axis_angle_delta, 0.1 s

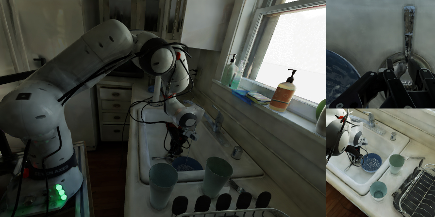R 537 76 -132, -32 7 -94, 25 97 -1, 29. Camera 96 -463 490, 48 77 -42, 87 -48 12

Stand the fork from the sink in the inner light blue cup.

position: 0.1 1.6 0.7; rotation: 0.61 0.44 -0.66 1.5; gripper: 3.0
